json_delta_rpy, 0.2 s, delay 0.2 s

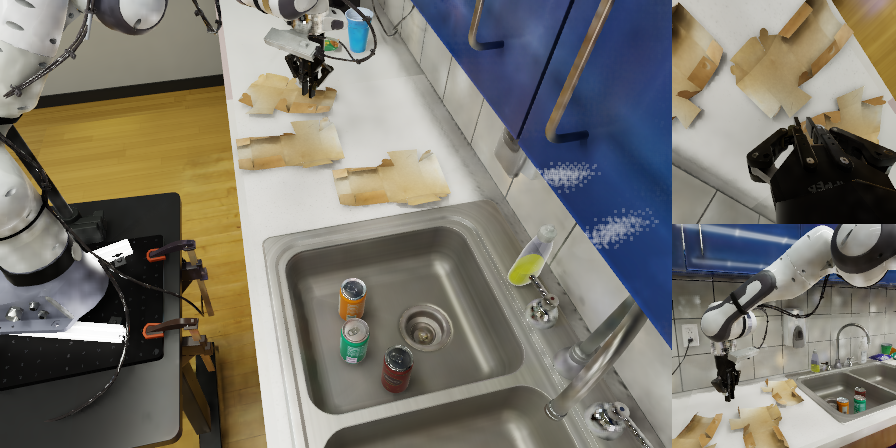R 566 438 112, -6 -3 -100, -72 69 3, 17. Camera 407 -573 789, 14 62 -77, 97 -22 0

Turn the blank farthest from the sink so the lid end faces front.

{"arm": {"position": {"x": -4.6, "y": 7.2, "z": 0.1}, "rotation": {"roll": 0.6, "pitch": 0.9, "yaw": 8.2}, "grip": 0.23}}
